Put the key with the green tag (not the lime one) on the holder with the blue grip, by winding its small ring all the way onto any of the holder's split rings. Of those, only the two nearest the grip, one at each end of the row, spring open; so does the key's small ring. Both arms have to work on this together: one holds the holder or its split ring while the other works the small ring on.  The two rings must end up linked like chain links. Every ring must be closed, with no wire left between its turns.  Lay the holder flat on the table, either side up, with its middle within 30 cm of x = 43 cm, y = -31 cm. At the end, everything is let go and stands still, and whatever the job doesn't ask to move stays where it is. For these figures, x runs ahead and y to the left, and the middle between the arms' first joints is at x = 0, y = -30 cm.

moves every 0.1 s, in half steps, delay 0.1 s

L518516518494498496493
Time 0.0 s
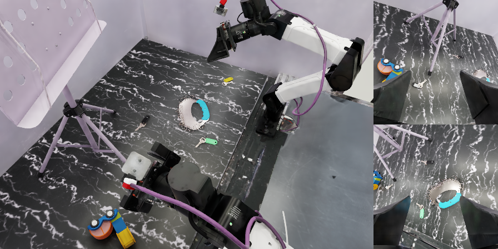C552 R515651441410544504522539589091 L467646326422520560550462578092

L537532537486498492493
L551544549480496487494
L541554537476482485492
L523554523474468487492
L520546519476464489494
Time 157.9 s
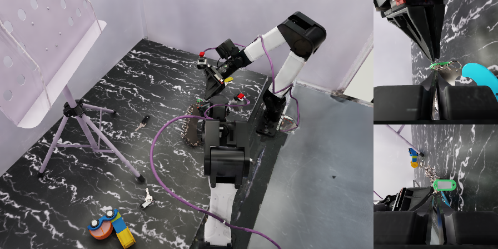C552 R512691429422536449517591539008 L512693425501535594541585468002

R498504502
hold
hold
hold
hold
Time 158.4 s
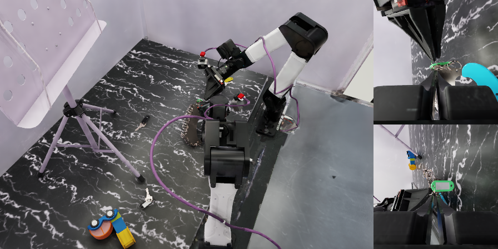C552 R512692430421538453519590540008 L512693425501535594541585468002

hold
R500500498
R498498496
R498500496
R496500496
R494502498
R494502498
R494502500
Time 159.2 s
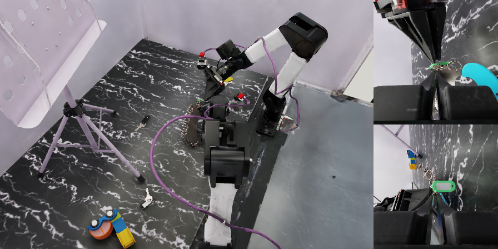C552 R512692429421538452518590540008 L512693425501535594541585468002

R496502502
hold
hold
hold
R498504502
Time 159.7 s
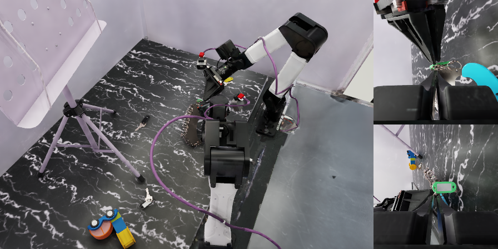C552 R511692429421537452518590540008 L512693425501535594541585468002

R498504500
R498504500
R500504500
R500504500
hold
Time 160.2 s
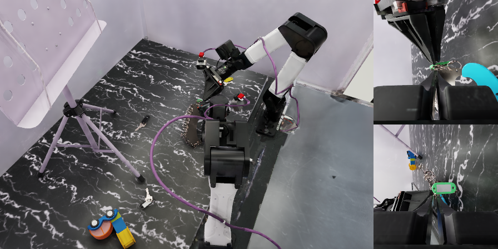C552 R511692429421538452518590540008 L512693425501535594541585468002

hold
hold
hold
R500500500500500500493
R500500500500500500493
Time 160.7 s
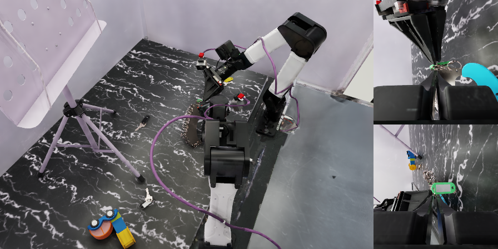C552 R511692429421538452519590540008 L512693425501535594541585468002

hold
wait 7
R500500500512498500499
R502498500524496501499
R502498498534494501499
R502496498540494501499
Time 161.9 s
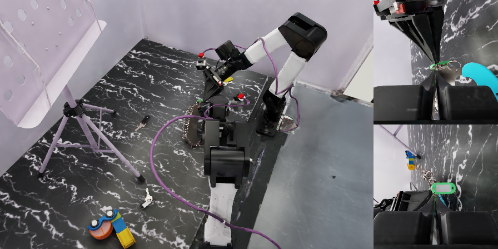C552 R511693429421539453518588544002 L512693425501535593541585467002

R502494498542492499499
R502494498542492497499
R504494498542492497499
R504496498542492497499
R506496498542492497499
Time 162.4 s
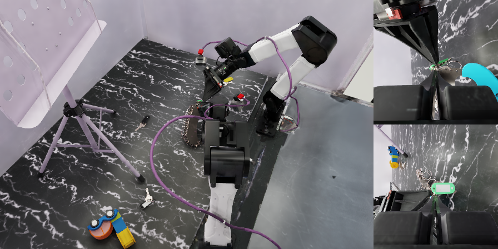C552 R511692428422549461515575564002 L512693425500536593541585467002

R506498498542492495499
R508498498542494495499
R508498498542494495499
R508498498542494493499
R510500498540494493499
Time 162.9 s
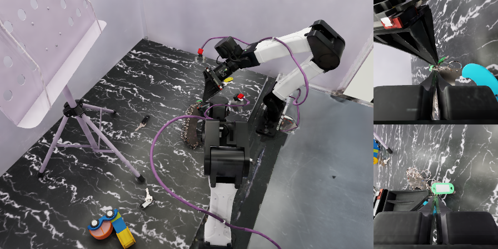C552 R511692427423556471513559580002 L512693425500536593541585468002

R510500498540494493499
R512500498540494493499
R512502498542494493499
R512502498542494491499
R514504500528492485499
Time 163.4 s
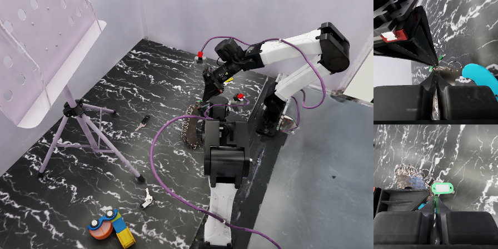C552 R510692426423562483510537592002 L512693425500536593541585468002

R514506500517492476499
R516508500507492470499
R516510500503490466499
R518512500503490466499
R522514499501490464499
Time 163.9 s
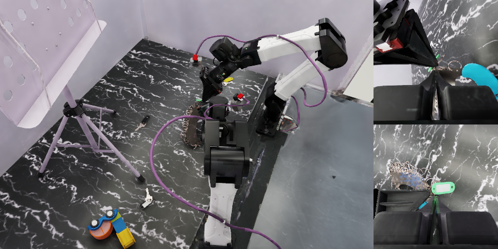C552 R510692426429569487509527596002 L511693425500535594541585468002

R524514499503490464499
R524514499501490462499
R526516499501488460499
R526516499501488458499
R528516499501488456499 L502496500
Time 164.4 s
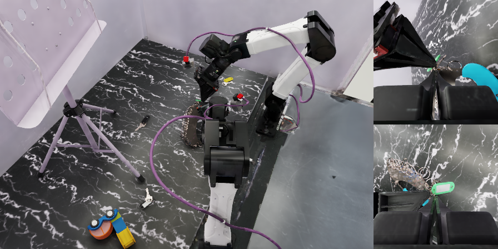C552 R509692426443580483508526596002 L511694425500536593542585468002

R532516499501488456499 L502494500
R532516497501488456499 L502494500
R534516497501488456499 L502492502
R534514497503490466499 L502492502
R536514497503492474499 L502490502
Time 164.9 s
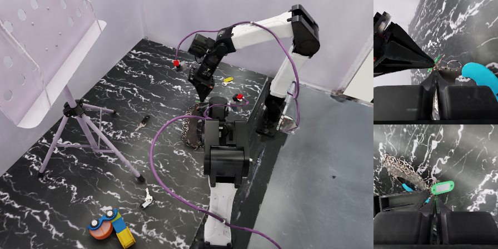C552 R509693426459589479508527596002 L511694425499537593541585467002

R536512499503494480499 L502490502
R532510499502494482499 L502488502
R532510499502494484499 L502488502
R530508499502496484499 L500488502
R530510499502496484499 L500488502
